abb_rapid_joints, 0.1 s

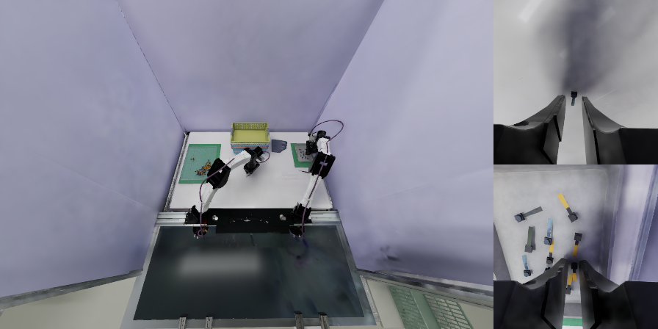R joints -24 145 129 -53 -10 -21, 508 -501 23, 40 2 -92, 0 -100 -3, 15. L joints -45 134 110 -59 0 -2, 320 -10 24, 10 -9 -99, -67 -74 0, 18. Camera -169 17 954, 52 -1 -85, -1 -100 1
T_ROB_R: MoveAbsJ [-24.1,145.0,128.6,-52.8,-10.1,-20.6], vmax, fine, tool0;
T_ROB_R: g_MoveTo 15.4;
T_ROB_L: MoveAbsJ [-44.6,133.6,110.3,-59.0,0.4,-2.2], vmax, fine, tool0;
T_ROB_L: g_MoveTo 17.7;

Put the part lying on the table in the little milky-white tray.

T_ROB_R: MoveAbsJ [-24.0,144.6,129.5,-53.1,-9.4,-20.7], vmax, fine, tool0;
T_ROB_R: g_MoveTo 17.4;
T_ROB_L: MoveAbsJ [-44.6,133.8,108.5,-57.7,0.3,-2.6], vmax, fine, tool0;
T_ROB_L: g_MoveTo 18.3;
